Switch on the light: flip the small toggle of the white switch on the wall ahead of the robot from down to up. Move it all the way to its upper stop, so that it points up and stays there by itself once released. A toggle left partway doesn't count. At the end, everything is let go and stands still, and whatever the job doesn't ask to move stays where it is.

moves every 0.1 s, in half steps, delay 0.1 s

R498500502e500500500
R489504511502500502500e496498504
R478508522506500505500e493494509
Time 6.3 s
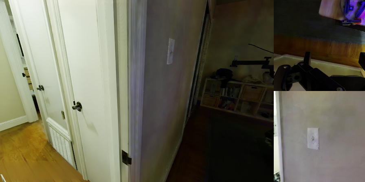C519 R648487354533594510455525414083e695426250

R461514538511500507500e487490515
R446520549513500511500e482484522
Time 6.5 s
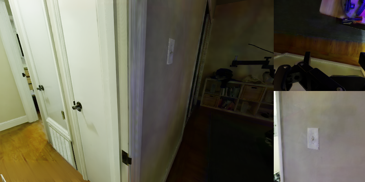C519 R645488356531594513456526414083e694425251

R433526560515500515500e474480528
R420530567518500517500e469478535
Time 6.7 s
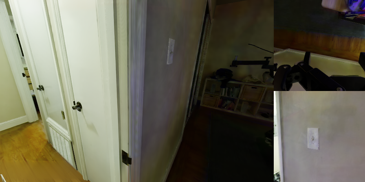C519 R641489361528595517455528415083e693424252

R406534574520500520500e465476539
R394536577520502524500e462474543
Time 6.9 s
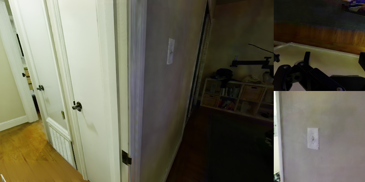C519 R635491366523595523455531416083e691423254

R385538580523502528500e456474548
R378538579523502530500e454474552
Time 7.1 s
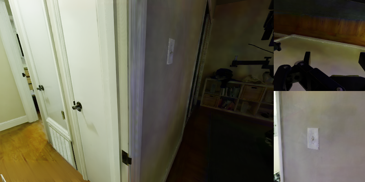C519 R629493371518595527453533418083e689422257

R372536577523502534500e451476554
R370536574521502536500e449476559
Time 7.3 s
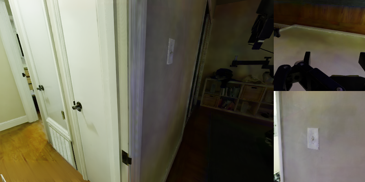C519 R620496377510594534451534420083e686420260

R368534570521502538500e447478561
R367532566520502540500e445480563
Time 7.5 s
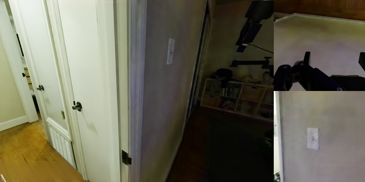C519 R611498383501592540448535422083e682418264

R369530560518502543500e443484565
R372528553518502545500e441486565
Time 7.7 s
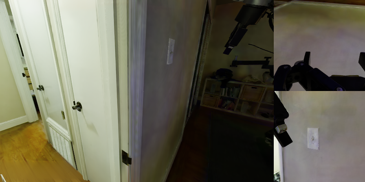C519 R601500388492589545445534424083e679417268

R378524547516502547500e441490565
R383522538514502547500e441494565
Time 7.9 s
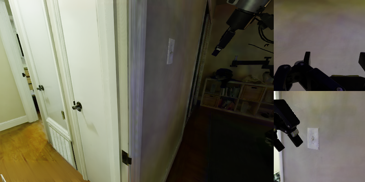C519 R589502393479583551440530426083e674416274

R392518531512502547500e443496563
R400514527510502545500e445500561
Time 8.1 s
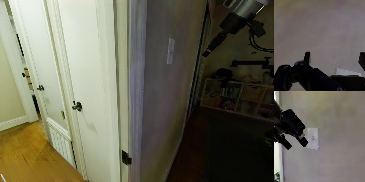C519 R583503395471579554438527427083e671415277

R409510520510502545500e447502559
R419506515508502543500e449504557
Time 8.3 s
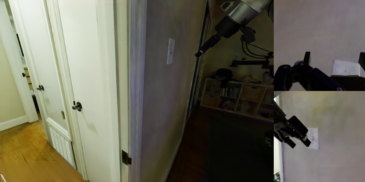C519 R576504397462574556435522427083e667415282

R429504510506502542500e452506552
R440502507505502538500e456508548
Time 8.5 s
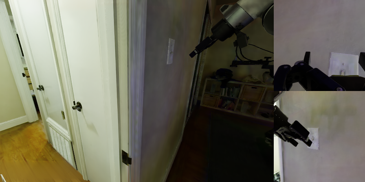C519 R569504398453566558432515428083e663416286

R448500503505502536500e460508544
R458500502505502532500e465508539
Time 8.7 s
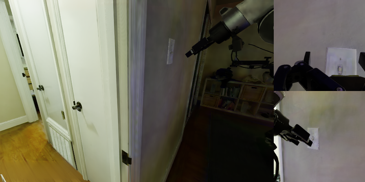C519 R566504398448562559431511428083e660416289

R468498501502502528500e471508535
R476498500502500524500e476508528
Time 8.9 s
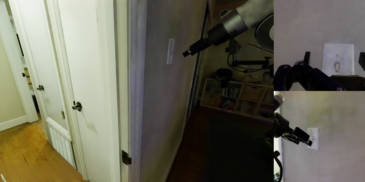C519 R562504398443557560431507428083e658417292

R482498500502500520500e482506522
R488498499501500514500e487504515
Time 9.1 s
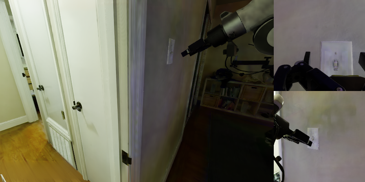C519 R561504398440553560430503428083e656417294

R494500499501500508500e493502509
R496498500
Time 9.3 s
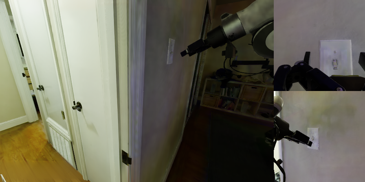C519 R560504398439551561430501428083e655418295

hold
hold
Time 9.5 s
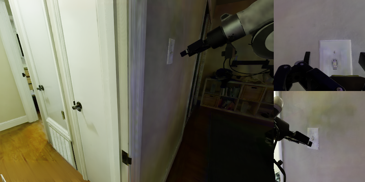C519 R560504398438550561430501428083e655418295

hold
hold
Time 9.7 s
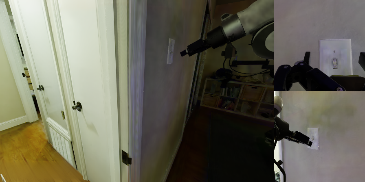C519 R560504398438550561430500429083e655418295

hold
hold
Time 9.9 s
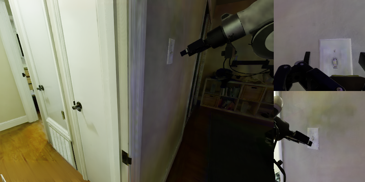C519 R560503398438550561430500429083e655418295

hold
R481516510500500500460
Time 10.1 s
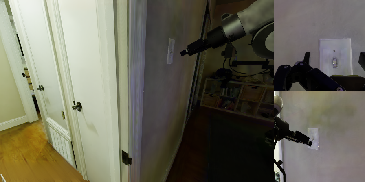C519 R560503398438550561430500429083e654418295

R464530519500500500460
R452536528500500500460
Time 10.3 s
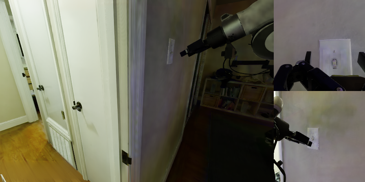C519 R559504398438550560430500428076e654418296

R445534537500500500460
R447522541502500498460
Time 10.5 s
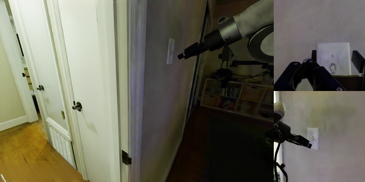C519 R556507399438551560430499428058e651419298

R453510540504500500460
R461500536504500500460
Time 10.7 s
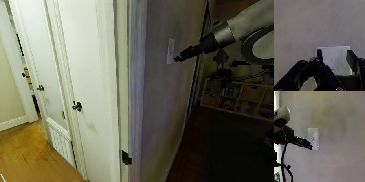C519 R553510401438551559430499428041e648420301

R469494531504500500463
R476488526502502500472
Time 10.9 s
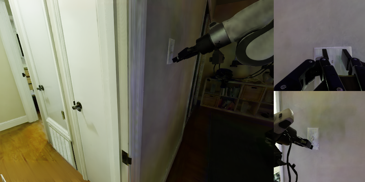C519 R551510403437550559431499428019e646421303

R480486522502502498481
R483482518502502498490
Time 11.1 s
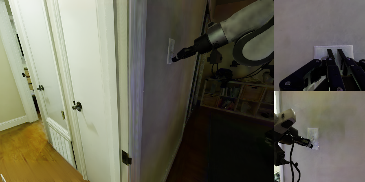C519 R550509404437550560431499428001e646422304

R487478515
R489474513
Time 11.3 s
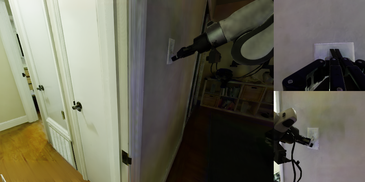C519 R549508404437549560431499428000e645422304

R491470511
R493466509
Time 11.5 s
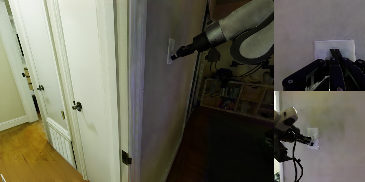C519 R548507405437549560431499428000e645422304

R495460506
R496456504
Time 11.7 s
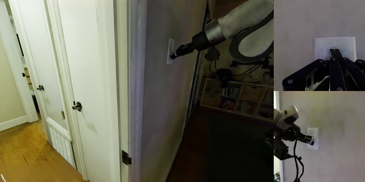C519 R548505406437549560430500428000e646422303

R496452504
R496454504
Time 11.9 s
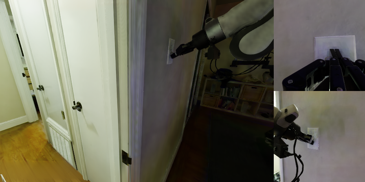C519 R548505405438551560430500428000e647421302

R496456504
R495456506
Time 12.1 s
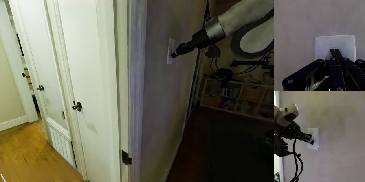C519 R548505405438551560430500428000e647421302

R495458506
R495460506
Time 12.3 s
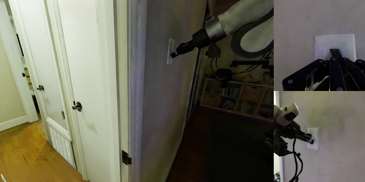C519 R548504405438551560430500428000e648421301

R495466506
R499478506
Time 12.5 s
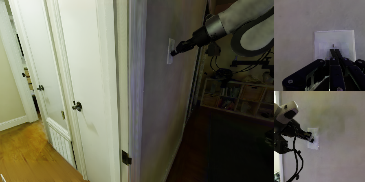C519 R548502405438551560430500428000e648420301

R499480506
R497480506
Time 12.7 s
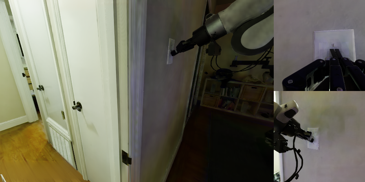C519 R548502405438551560430500428000e648420301

R497480506
R510480495502500502540
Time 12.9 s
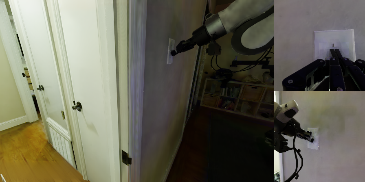C519 R548502405439552560430500428000e649420301

R521480484502500504540
R533474469502500504540
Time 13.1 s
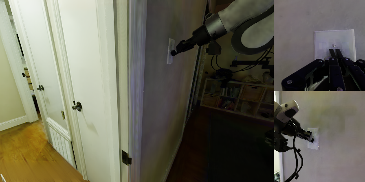C519 R549502406439552560430500429011e649420300

R538470457502500504540
R544484448500500500540
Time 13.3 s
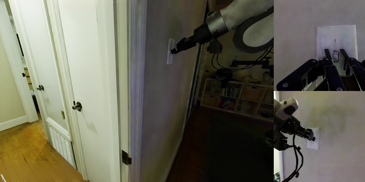C519 R549497405438549561430500429023e650419299

R559504435496500496540
R568514428494500495540
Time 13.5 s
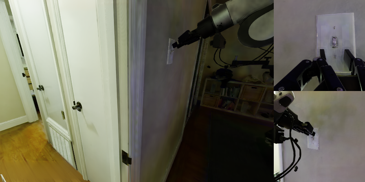C519 R551491403437546562430500429044e654418295

R559526439491500493540
R548536452491500493531
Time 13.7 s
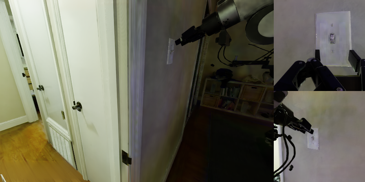C519 R554489400437546562430500428056e657417292

R535544467491500493523
R526552476491500493515
